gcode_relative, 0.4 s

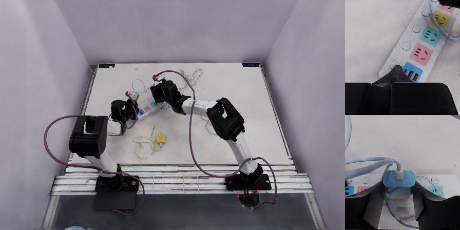R 469 128 104, 74 57 -35, 61 -79 1, 43. L 396 239 49, 84 -34 -43, -38 -92 0, 0. Camera -182 25 946, 51 2 -86, -1 -100 -2

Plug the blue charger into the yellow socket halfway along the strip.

T1 G91 G1 X-2.2 Y6.8 Z-5.1 A2.1 B-2.8 C-0.1 S0.0
